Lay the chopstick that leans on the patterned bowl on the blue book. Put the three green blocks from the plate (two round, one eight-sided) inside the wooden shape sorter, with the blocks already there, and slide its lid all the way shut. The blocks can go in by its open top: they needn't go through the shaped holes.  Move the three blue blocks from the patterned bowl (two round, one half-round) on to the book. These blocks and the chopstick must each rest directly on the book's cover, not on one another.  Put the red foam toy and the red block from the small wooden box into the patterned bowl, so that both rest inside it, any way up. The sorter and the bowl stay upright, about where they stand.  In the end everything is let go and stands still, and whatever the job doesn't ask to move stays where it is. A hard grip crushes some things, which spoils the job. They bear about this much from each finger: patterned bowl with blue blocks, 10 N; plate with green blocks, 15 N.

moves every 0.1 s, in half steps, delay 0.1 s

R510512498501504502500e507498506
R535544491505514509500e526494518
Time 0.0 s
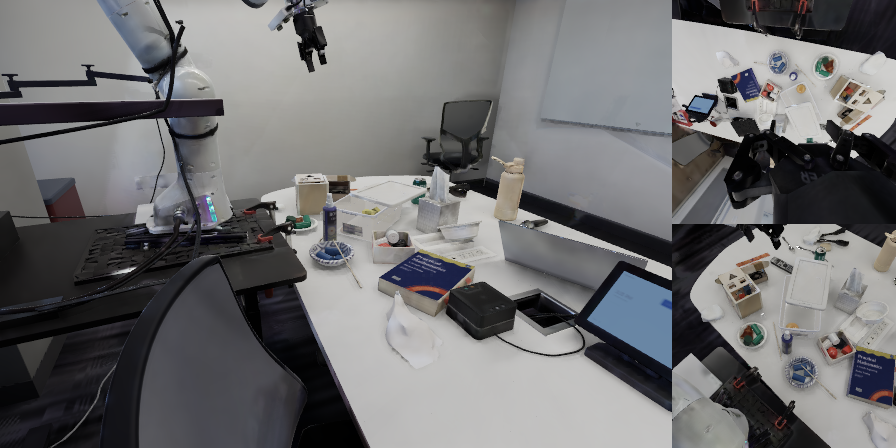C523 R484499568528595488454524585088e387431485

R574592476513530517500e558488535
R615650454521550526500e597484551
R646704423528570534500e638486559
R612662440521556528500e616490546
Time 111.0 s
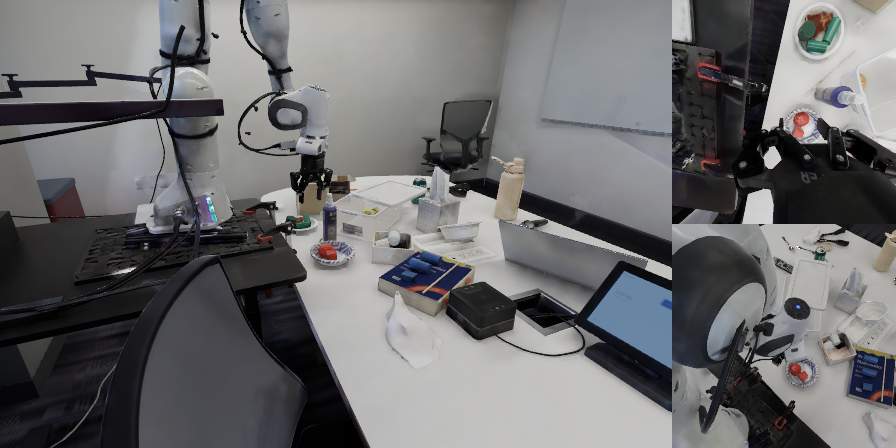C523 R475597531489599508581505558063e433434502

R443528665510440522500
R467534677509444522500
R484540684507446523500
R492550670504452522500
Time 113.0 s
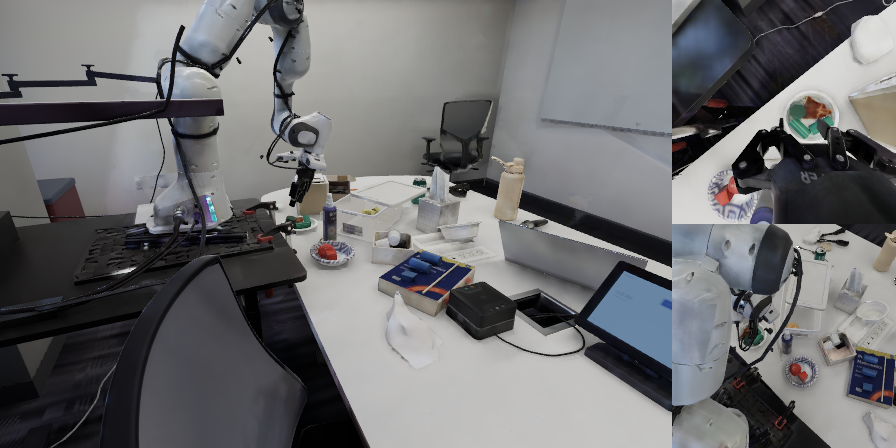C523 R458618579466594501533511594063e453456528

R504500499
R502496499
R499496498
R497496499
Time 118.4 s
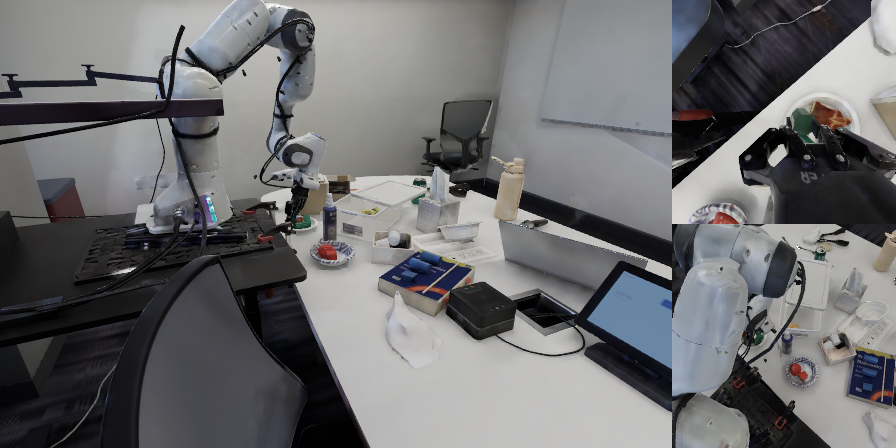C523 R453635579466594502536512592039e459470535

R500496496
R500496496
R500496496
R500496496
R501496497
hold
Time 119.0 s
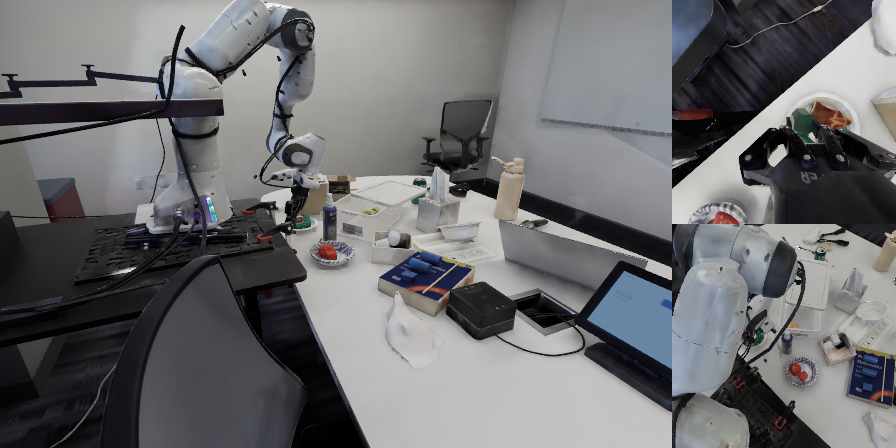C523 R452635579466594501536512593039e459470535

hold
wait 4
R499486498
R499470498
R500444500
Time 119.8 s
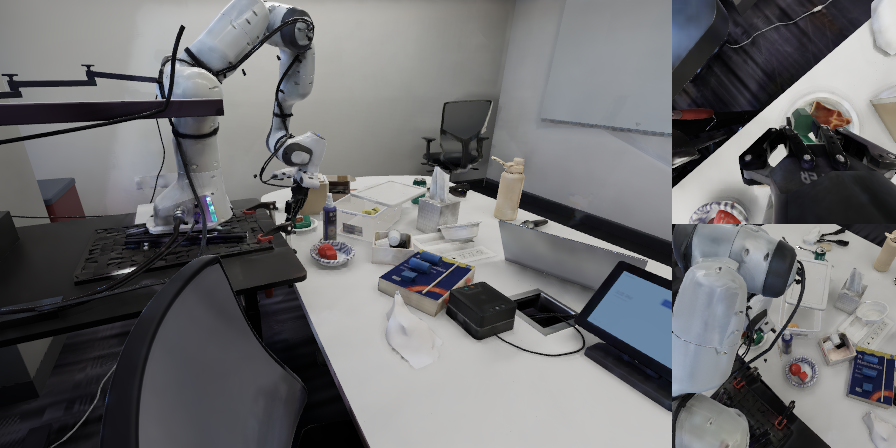C523 R453634579466594501536512593039e458468535

R500422500
R502396510499488498490
R503380518500476496490
R507384529501456491490
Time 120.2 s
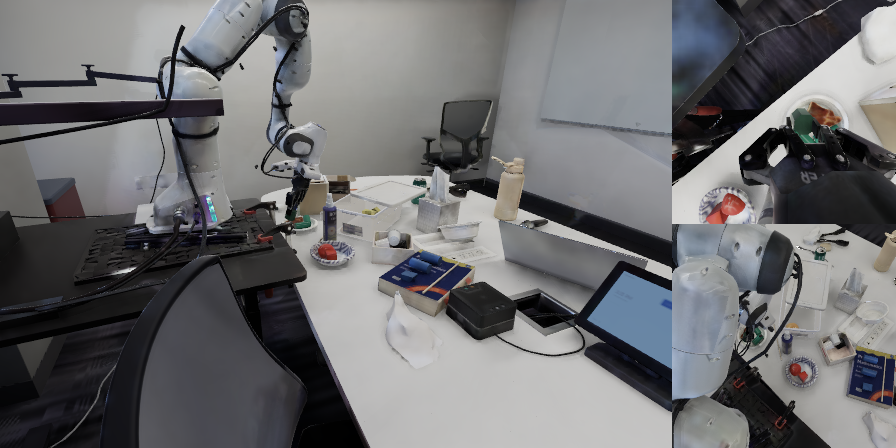C523 R454624580466594500533511594039e454461532

R509396535502440489490
R514420542501430487490
R518438547501424485490
R527456554503424486490
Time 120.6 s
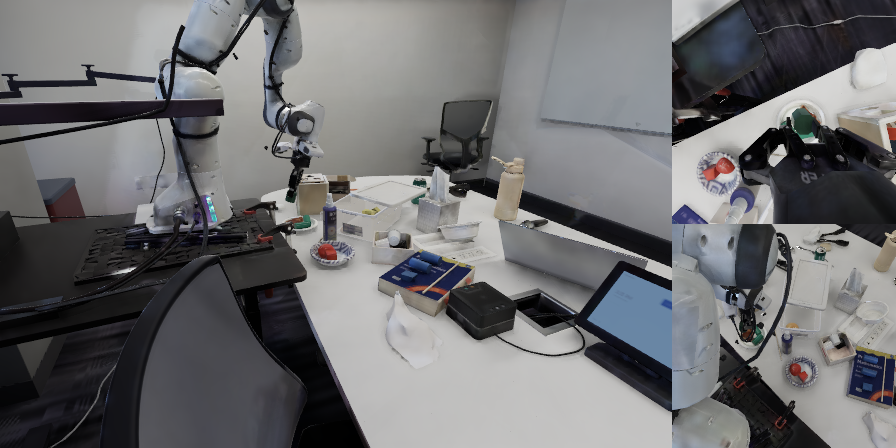C523 R454608585471595493505509599039e445451528

R530468561505422485490
R533476564506422487490
R534480566506422487490
R533482569508422488490
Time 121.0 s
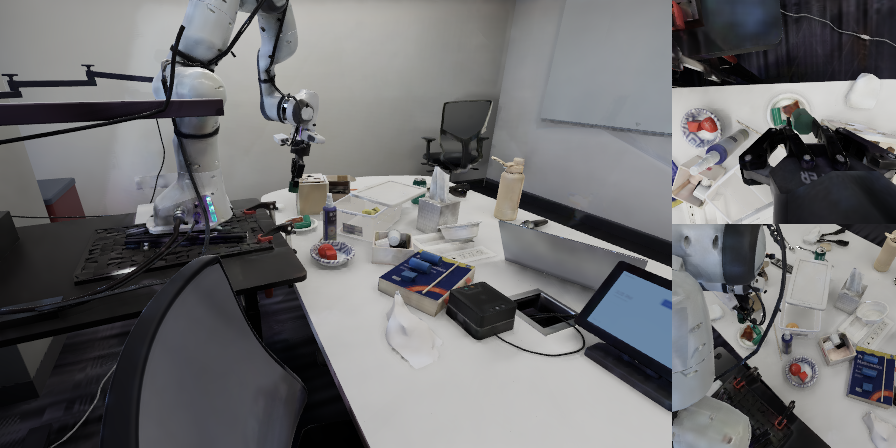C523 R457602592482597487467507594039e441449529

R532484571509422490490
R530484574510422492490
R527486575510422494490
R526488580510422494490
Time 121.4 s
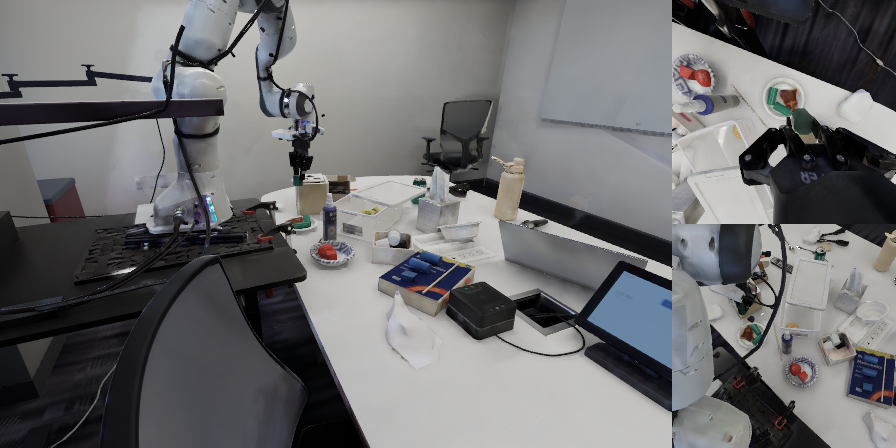C523 R461597600492599486433505574039e440449530

R526490580511422496490
R527490582512422498490
R528490584513424499490
R532488589513424501490
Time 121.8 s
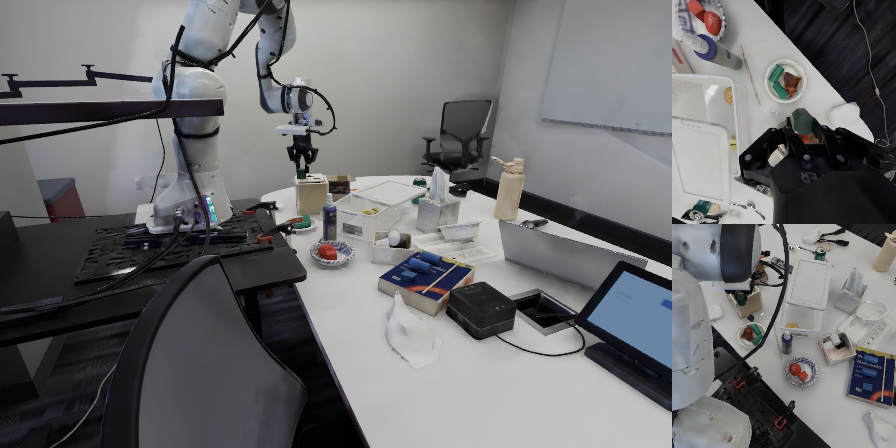C523 R464593609500600490410504543039e441449530

R533488592514422503490
R532490595514426503490
R533494597512432504490
R525520582510448505490
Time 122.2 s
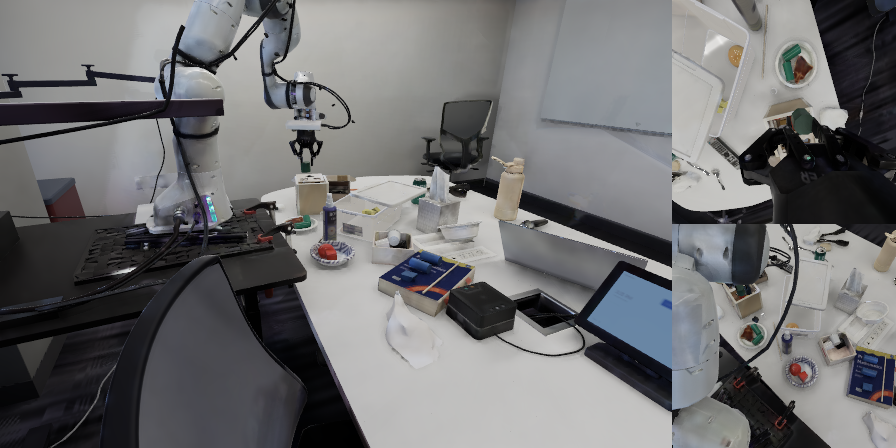C523 R468588619501600497400502506039e444451530

R520544569508460503490
R513556551506476504490
R507556540505486502490
R505542535505492502490
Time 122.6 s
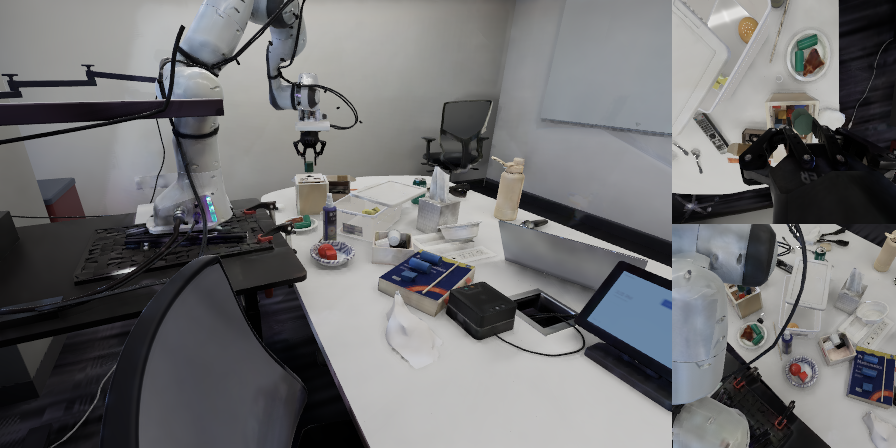C523 R471591625500600499401500487039e448456532

R504528533506496500490
R506518532506496500490
R506512532506496500490
R506512532506498500490
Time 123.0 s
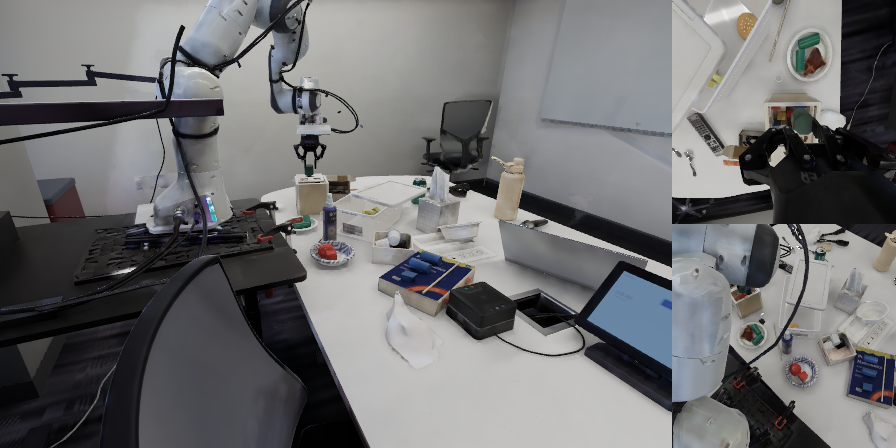C523 R471593625500600498401499486039e449458534

R503514531506498500490
R501514525506498500490
R501512519
R502508510
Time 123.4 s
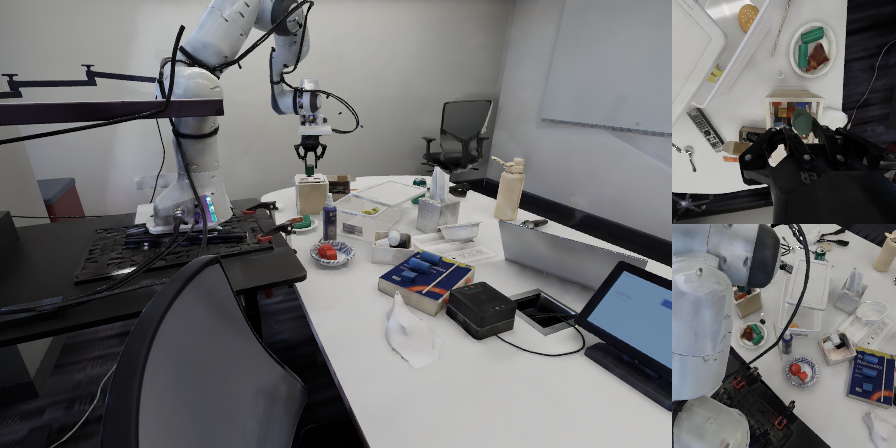C523 R471594628500600500401500484039e450459534

R501502504
hold
R499496498
R499496498
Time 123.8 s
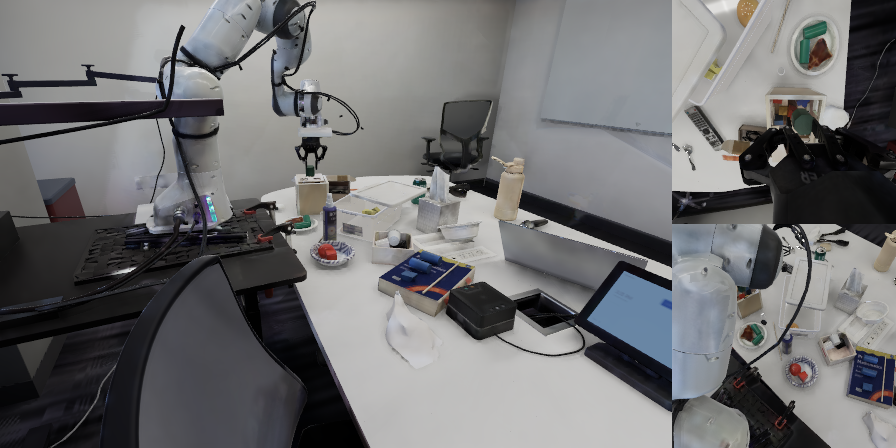C523 R471595629500600502401500484039e451461535

R499496496
R499496496
R499496496
R500498496
R500498496
R500498496
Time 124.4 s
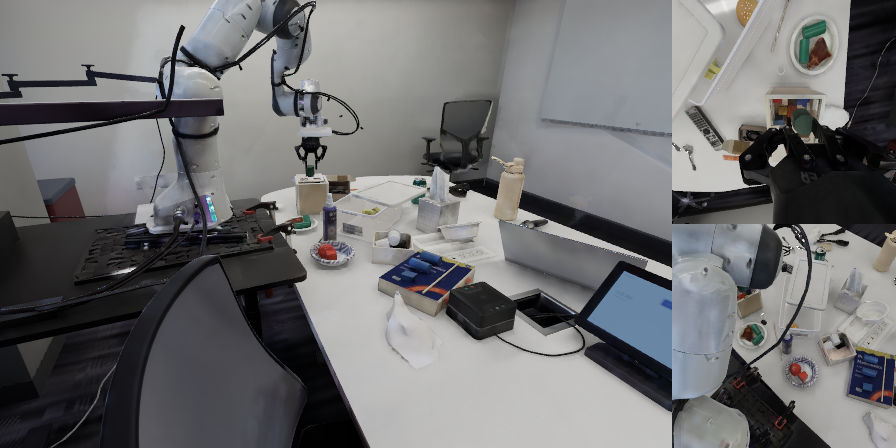C523 R471595629500600502401500485039e451461535

R500498496
R500498496
R500498496
R500498496
R500498496
R500498496
R499498496
R499500496
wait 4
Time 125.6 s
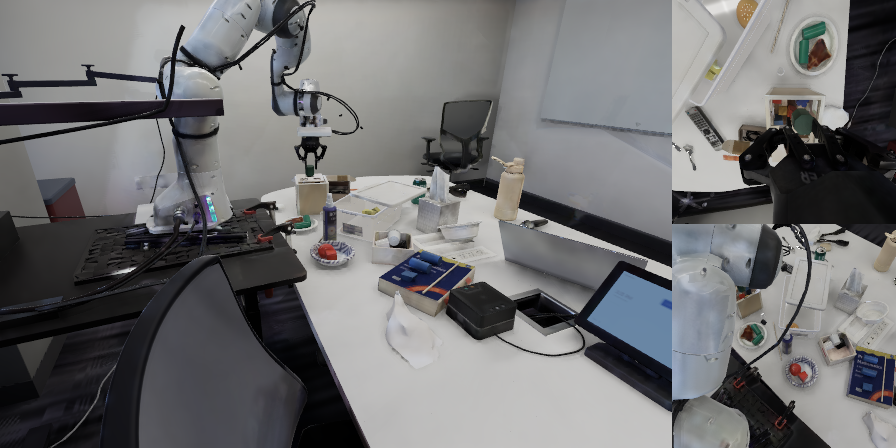C523 R471595629500600501401500485039e451461535

hold
R501514502
R501530502
R501556504
R499582509
R497598514
R496604517
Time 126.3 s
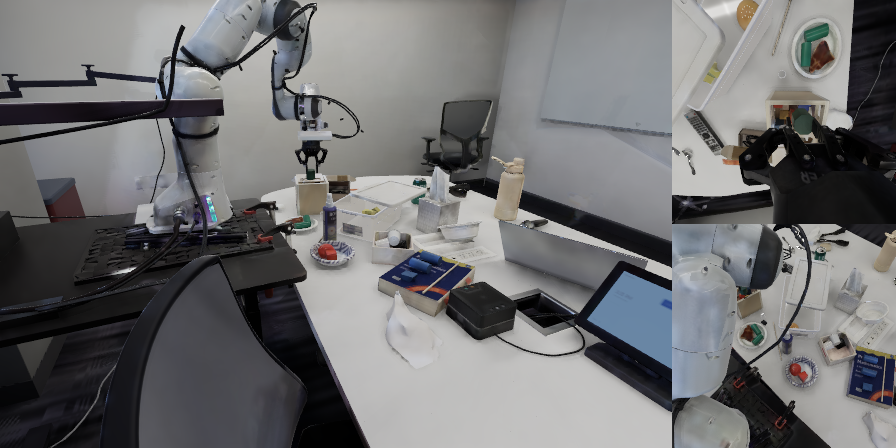C523 R472600627501600501401501485039e452463536

R498594522
R497598514
R499592513
R502576516
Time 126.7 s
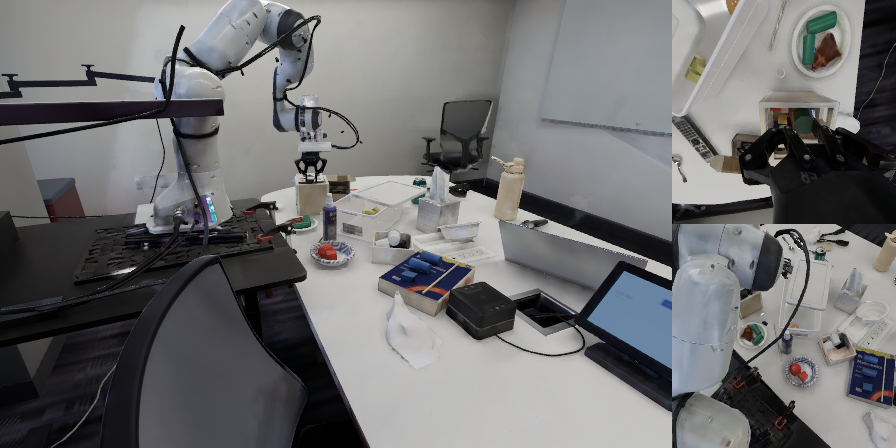C523 R471611627500600501401501484038e454469540

R505558518
R506544517
R505532518
R505526518
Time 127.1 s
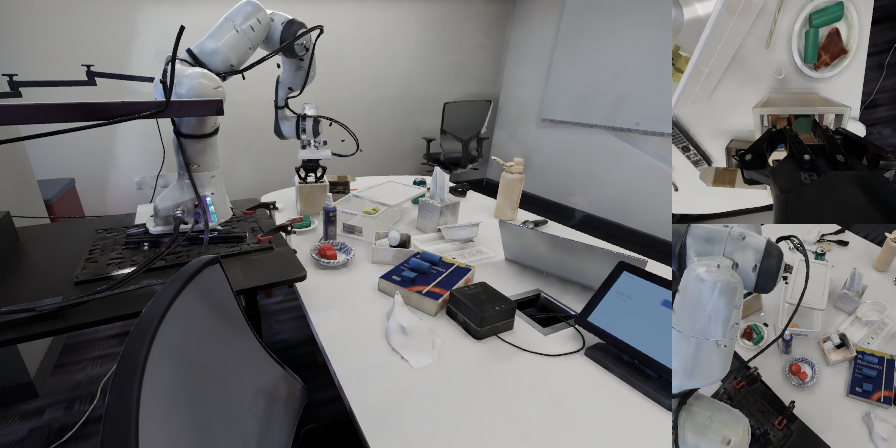C523 R471617627500600501401500485038e455473542

R504522516
R504520516
R503520514
R503522514
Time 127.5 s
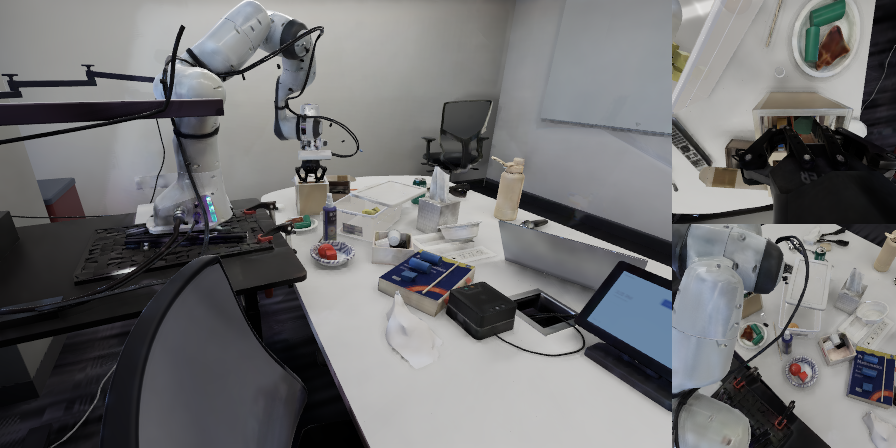C523 R471618628500600501401500485038e455474542

R502520512
R500514511
R501506508500500500514
R502500506500500500509
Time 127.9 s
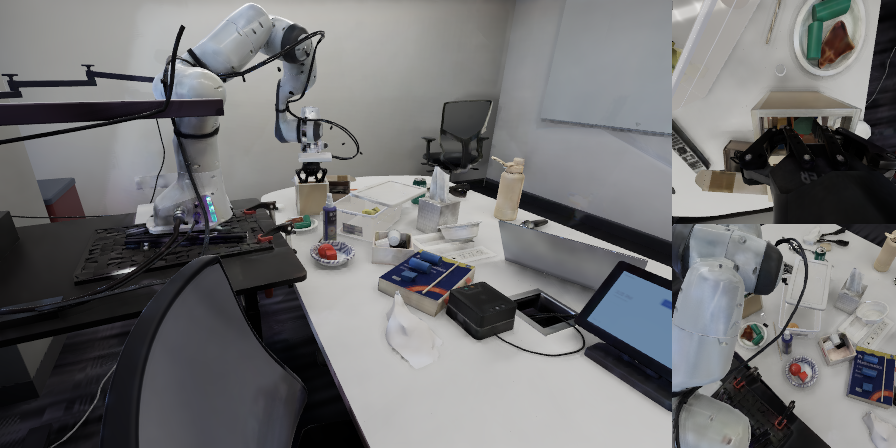C523 R471620629500600501401500485038e455476543

R501496502500500500509
R501496497
R499496496
R498498494
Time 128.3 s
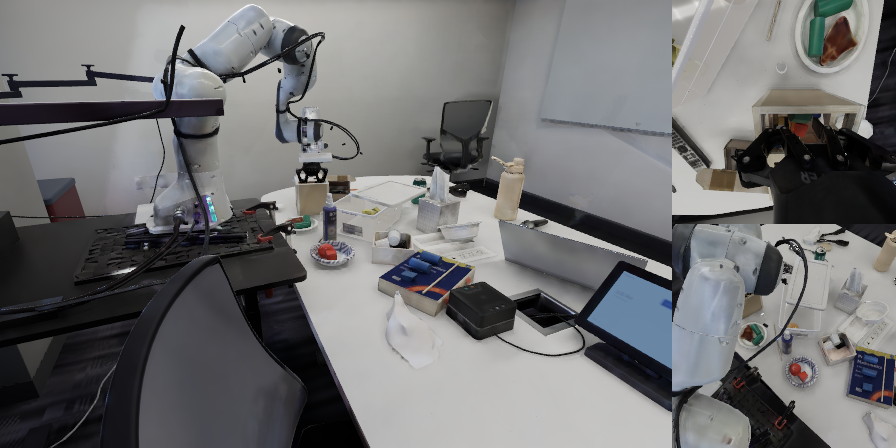C523 R472620630500600502401500485047e455477544

R498498494
R498498494
R498498494
R498498494
R498498494
R498498494
R498498494
R498498494
R499496496
R499496496
R499496498
R499496498
R499496498
R499496498
R499496498
hold
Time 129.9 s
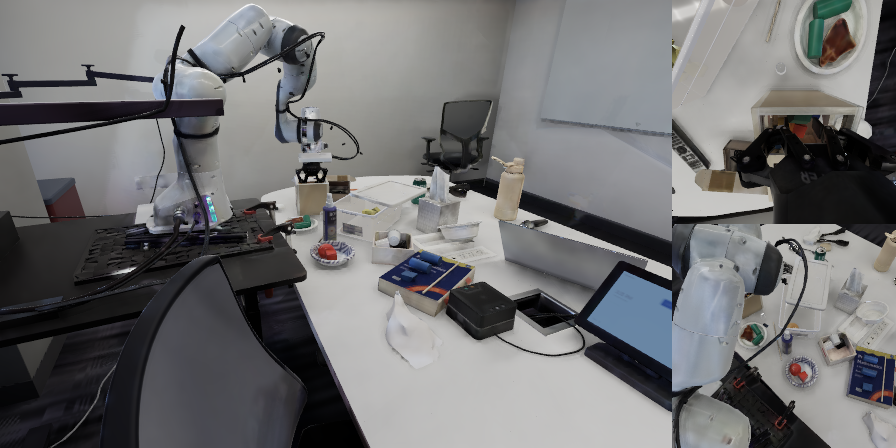C523 R471620629500600501401500485047e455477544

hold
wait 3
R501484502
R501468502
R500436500
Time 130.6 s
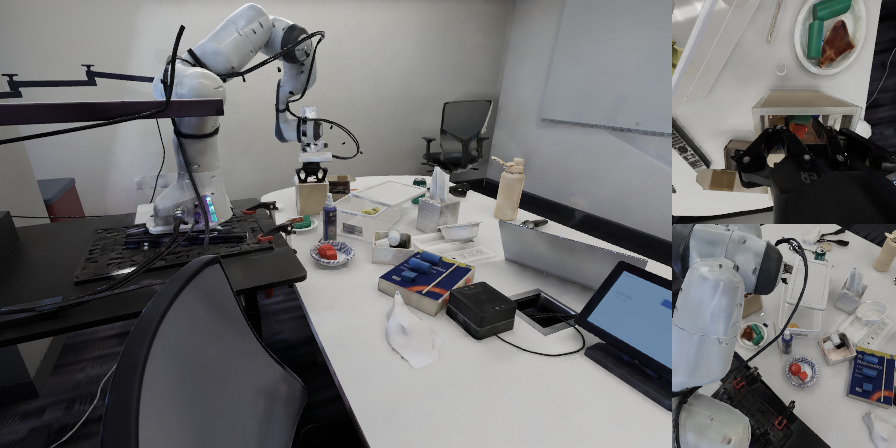C523 R472619629500600501401500485047e455475543

R499408498
R496376491
R494354483499498503500
R489366466497494503533
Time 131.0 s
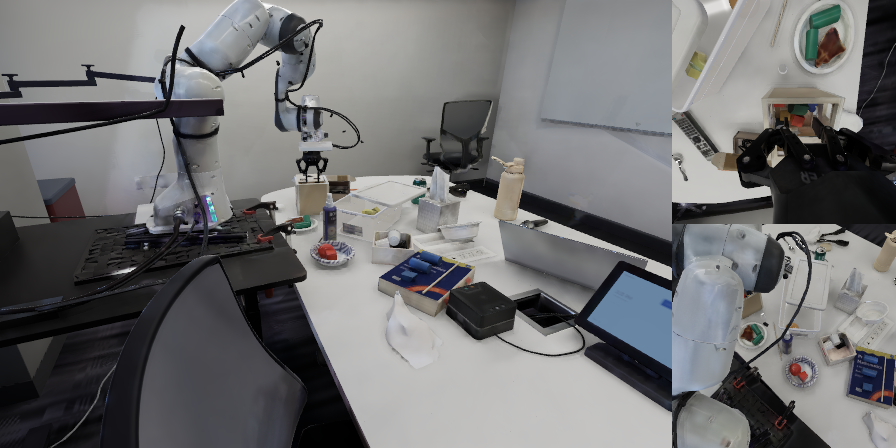C523 R472607630501600501401501485047e454468539

R486386447497492503533
R482436424497490503531
R479478405497488503522
R476528387497484503513
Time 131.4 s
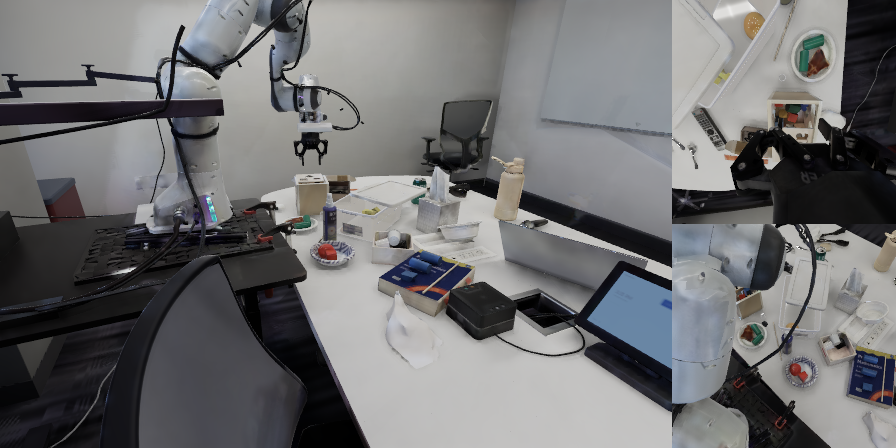C523 R472591623501600499402501481071e451456530

R474560381499482503500
R476584381501478502500
R481598383502476499500
R485596394502476499500
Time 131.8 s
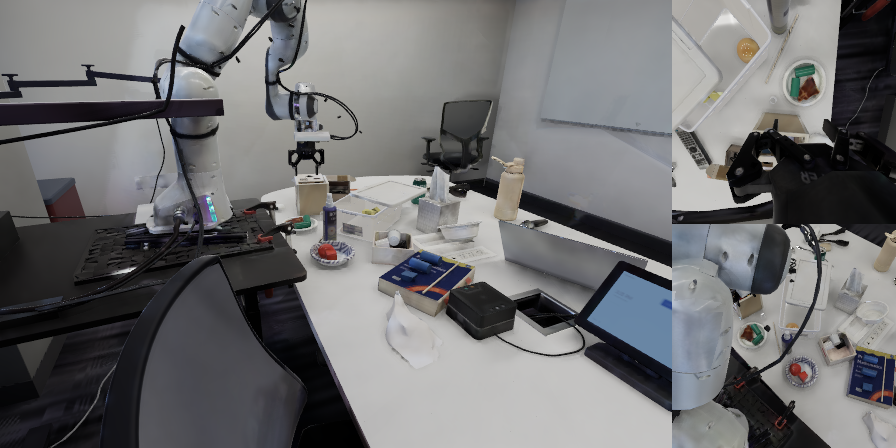C523 R468600603500600494404499473080e451453525

R485592405502478499500
R487582426504482499500
R488578440504486500500
R489566459504490500500
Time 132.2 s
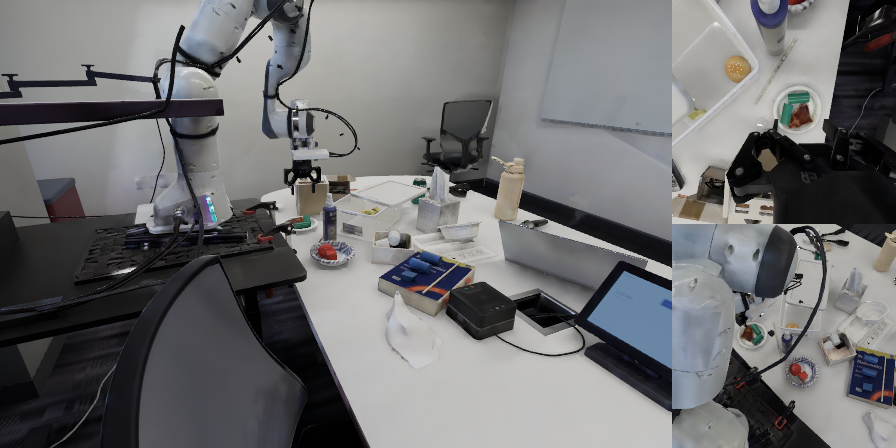C523 R466613584502600491407498463080e453454525

R491558471506492500500
R496546489506494498500
R497536499506496498500
R500524511506498498500
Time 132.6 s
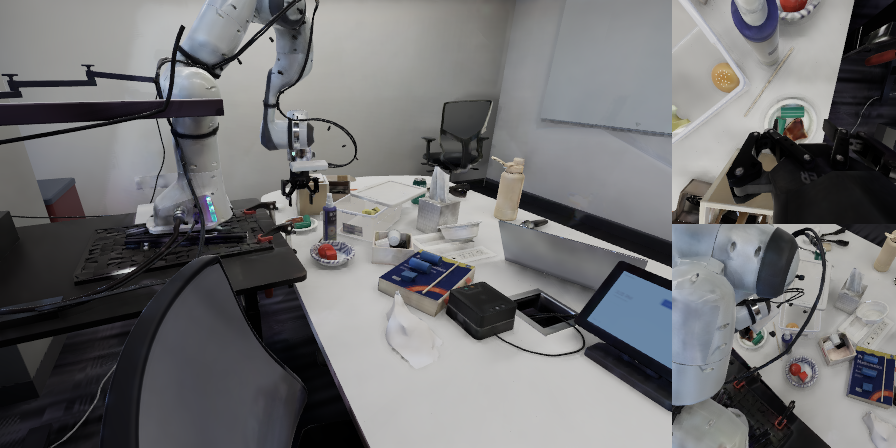C523 R464620576502600491409498459080e454457527

R501516519506500500500
R502512521506500500500
R502512523506500500500
R502512523506500500500
R502512523506500500500
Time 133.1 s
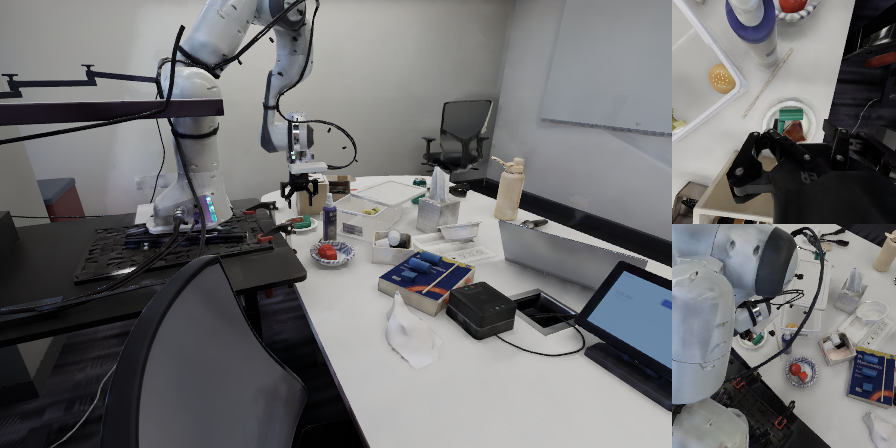C523 R464621575502600491409498459080e454457528

R503512518
R506510515
R507508512
R505504509
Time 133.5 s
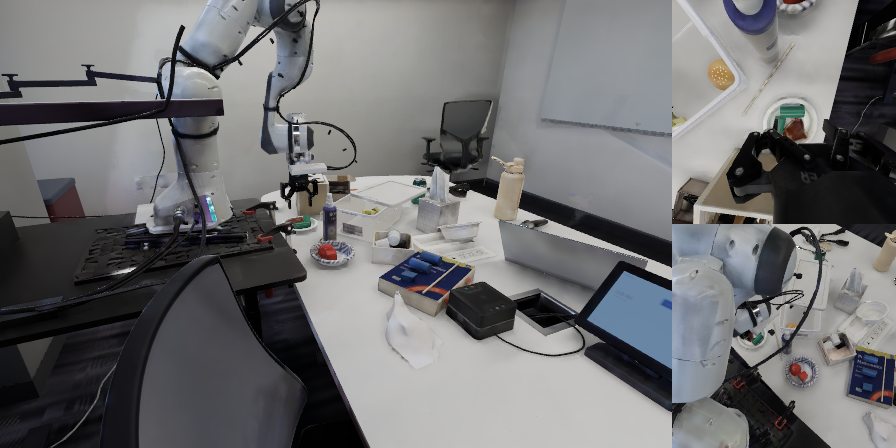C523 R464622577502600493409499459080e454458529

R504502505
hold
hold
hold
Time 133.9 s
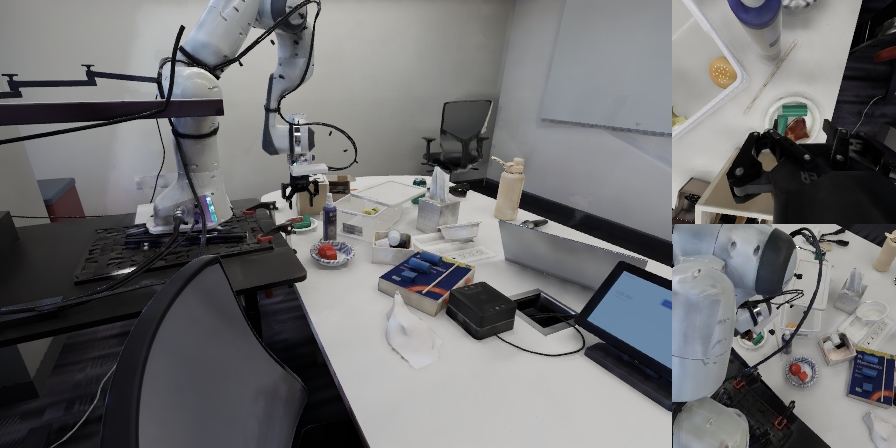C523 R464623578502600493409499459080e455459530

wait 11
R500514496
R500530496
R502552495
R500570500
R501576504
